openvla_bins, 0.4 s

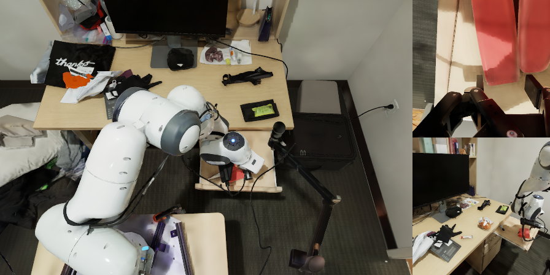R 186 143 1180, 27 39 88, -18 -88 44, 53. Camera 1080, 0 -45 -89

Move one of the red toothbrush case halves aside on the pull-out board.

129 128 129 128 128 128 155
